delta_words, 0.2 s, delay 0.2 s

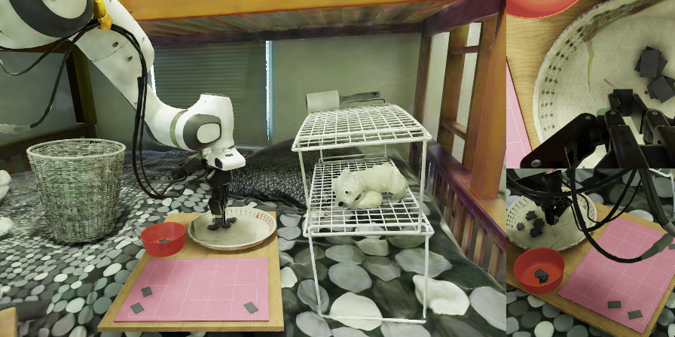R -108 417 883, -3 100 2, 16 -1 99, 18. Camera 488, -1 29 96, 100 4 0

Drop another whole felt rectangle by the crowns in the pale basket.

R right 8 down 21 away 53 tipnear 2 cw 1 tipright 2 close 18
